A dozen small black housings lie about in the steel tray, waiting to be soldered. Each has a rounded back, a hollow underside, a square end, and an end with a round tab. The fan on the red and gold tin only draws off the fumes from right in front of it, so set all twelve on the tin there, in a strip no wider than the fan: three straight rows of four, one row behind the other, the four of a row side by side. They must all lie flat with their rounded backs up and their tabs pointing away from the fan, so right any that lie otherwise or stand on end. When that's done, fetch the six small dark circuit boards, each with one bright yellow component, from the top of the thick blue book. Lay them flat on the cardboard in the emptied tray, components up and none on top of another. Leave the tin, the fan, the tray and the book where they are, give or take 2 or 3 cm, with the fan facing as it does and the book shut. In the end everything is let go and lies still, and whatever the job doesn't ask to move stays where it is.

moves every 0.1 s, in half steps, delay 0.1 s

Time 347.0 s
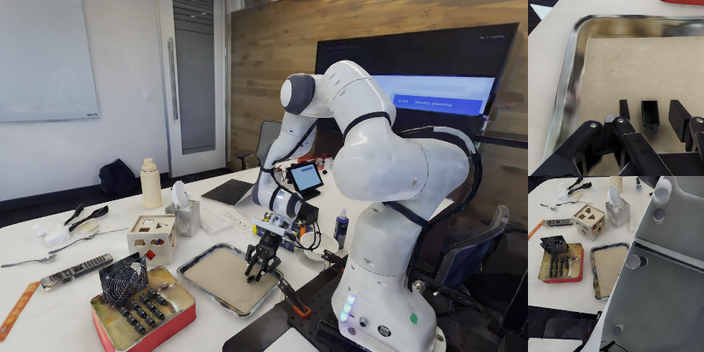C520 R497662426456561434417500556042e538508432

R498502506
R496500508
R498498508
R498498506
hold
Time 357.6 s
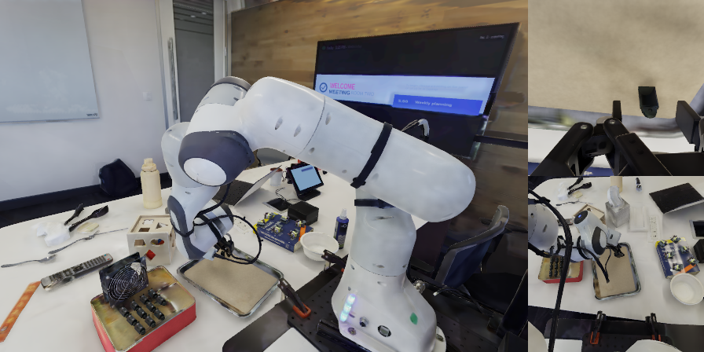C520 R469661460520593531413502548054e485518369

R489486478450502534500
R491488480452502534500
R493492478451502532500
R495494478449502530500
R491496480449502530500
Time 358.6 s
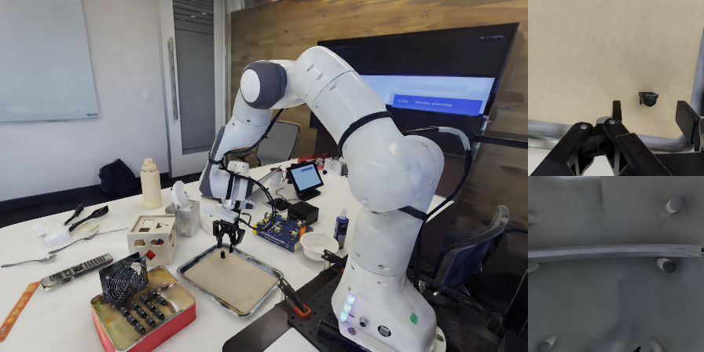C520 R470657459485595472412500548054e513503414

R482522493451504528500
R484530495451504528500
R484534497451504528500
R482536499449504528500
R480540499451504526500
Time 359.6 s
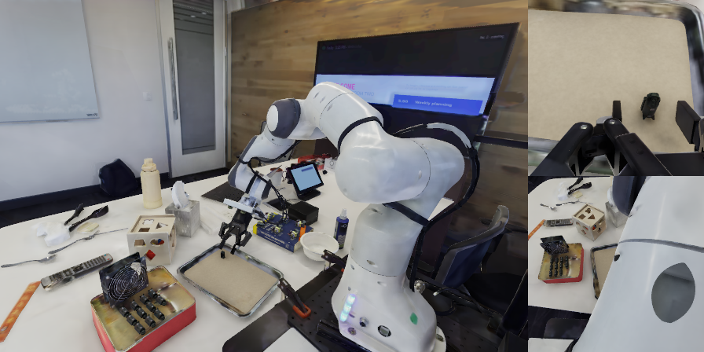C520 R470660459462563433412498548054e529525432

R482520493494502500500
R486516493494504498500
R492516490494504498500
R494516492494504496500
R496514494494504496500
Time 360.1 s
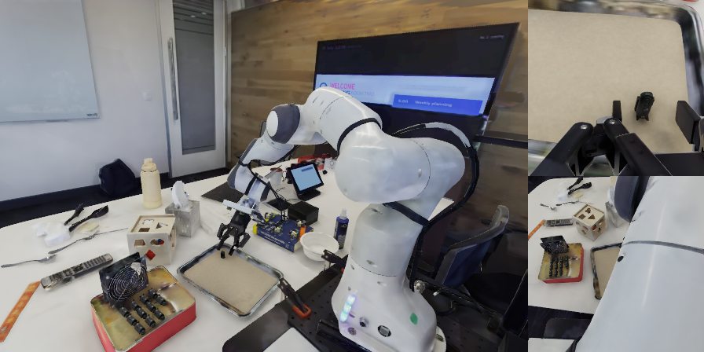C520 R468661458461562432412498548054e529529433

R496508498
hold
hold
R500494502
R500496500
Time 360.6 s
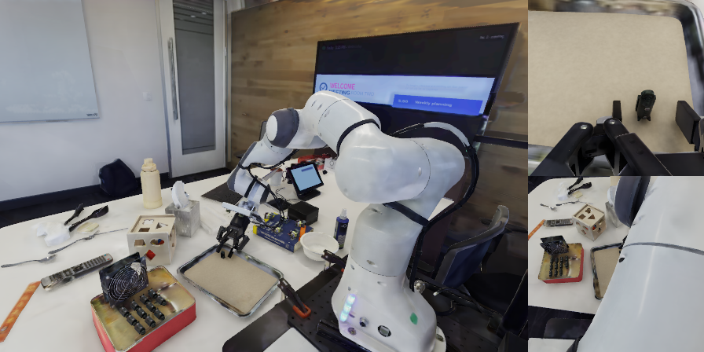C520 R467663458461561431413500549054e529531433

R502496498
R502498498
R502498498
R502498498
R502498498
R502498498
R502498498
R502498498
R502498498
R502498498
R502498498
R502498498
R502498498500500500460
R502498498500500500460
R502498498500500500460
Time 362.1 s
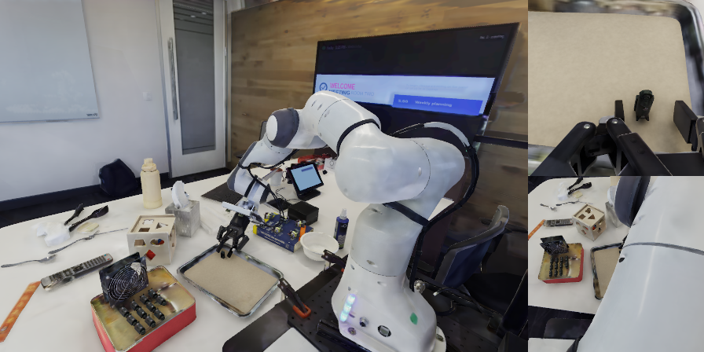C520 R467663458461561431413500549040e529531433

R502498498502500500460
R502498498502500500470
R502498500502500500480
R500500502502500500486
R500502502502500500486
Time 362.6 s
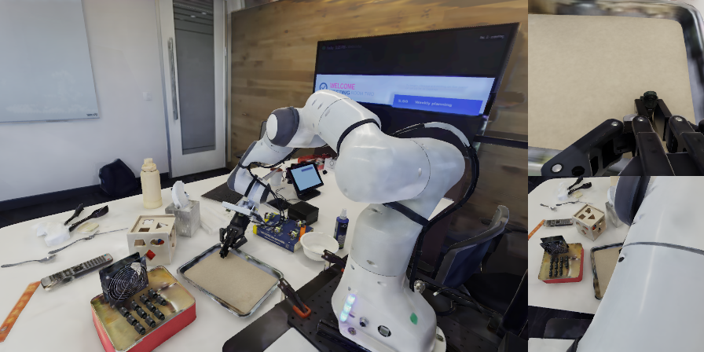C520 R468662458461561431413501549014e529530433

R500504502502500500486
R500504502
R500504502
R500504502
hold
R500490502
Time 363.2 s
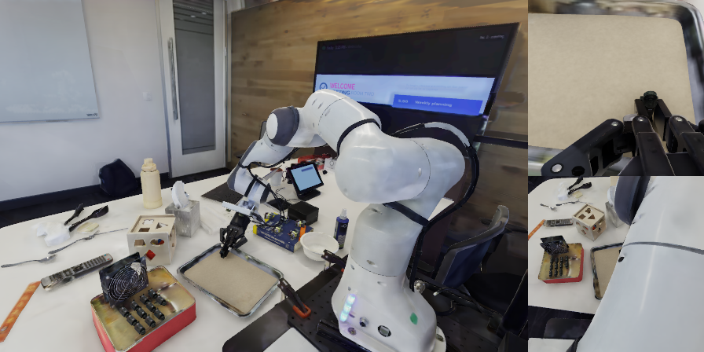C520 R468662458461561431413501550014e529529433

R500480500
R500456500504496500490
R500436498506492498490
R497428482516480493490
R496430466523470487490
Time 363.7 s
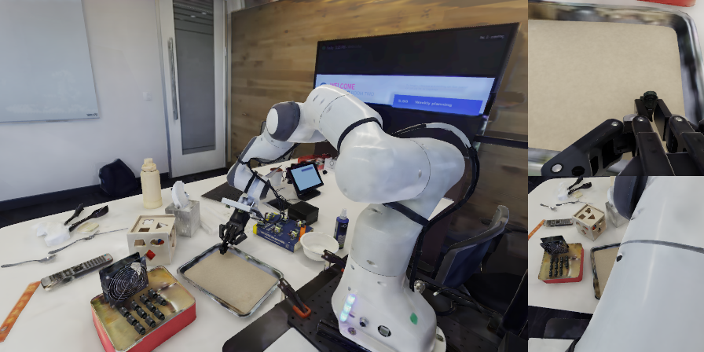C520 R466655458462562432412499548014e527523431

R495440442531460482490
R494450424537454482490
R496460414539452482490
R500464412539454484490
R504468414539454488490
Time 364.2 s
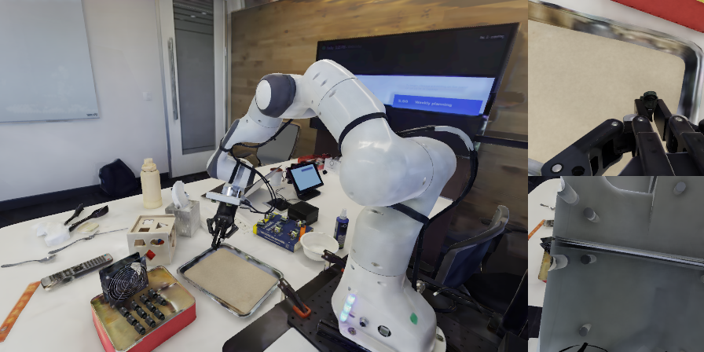C520 R461647447483578440403498526014e519506420

R504470416540454490490
R504472418540454492490
R502474420540454494490
R498476422540454498490
R494478422540454500490
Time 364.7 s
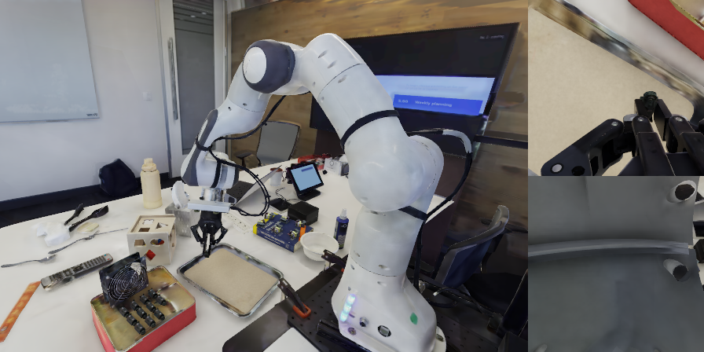C520 R457644430499591459400498499014e511492404

R492478424540454502490
R490480424540454504490
R486480425538456506490
R484482425538458506490
R480482425536458508490
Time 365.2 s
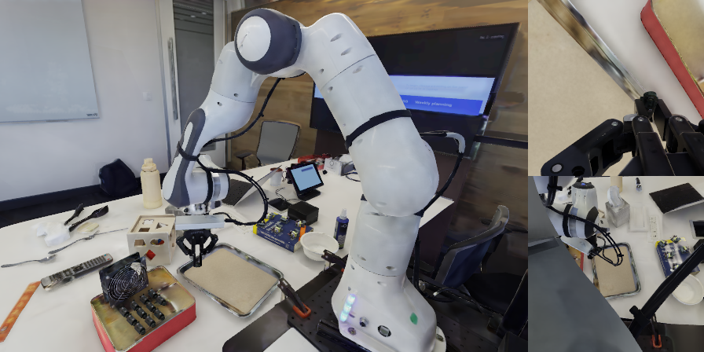C520 R453642414503599483404498471014e506483388

R478484425537458510490e488476416
R474486425535460514490
R472488423535460516490
R472492425533460518490
R470494425533460518490
